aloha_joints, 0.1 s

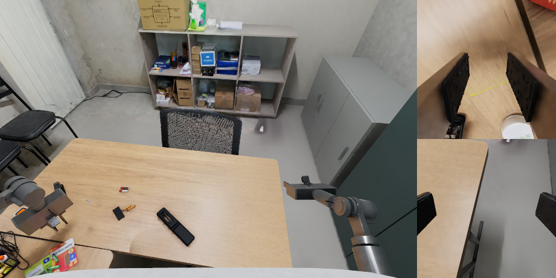R joints 110 -77 -87 -79 18 52 -9, 607 -415 108, 74 2 -68, 2 -100 -1, 94. L joints -101 -45 128 -88 -40 73 100, 443 640 46, 3 8 -100, -80 60 2, 33. Torso joints 371. Base. Camera 61 1 901, 74 0 -68, 0 -100 0
[-1.770, -0.779, 2.230, -1.540, -0.694, 1.277, 1.754, 0.35, 1.917, -1.344, -1.511, -1.372, 0.315, 0.916, -0.151, 1.00, 0.371, 0.000, 0.000, 0.000]

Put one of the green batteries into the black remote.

[-1.786, -0.761, 2.214, -1.520, -0.775, 1.291, 1.805, 0.34, 1.917, -1.344, -1.511, -1.372, 0.315, 0.916, -0.151, 1.00, 0.371, 0.000, 0.000, 0.000]
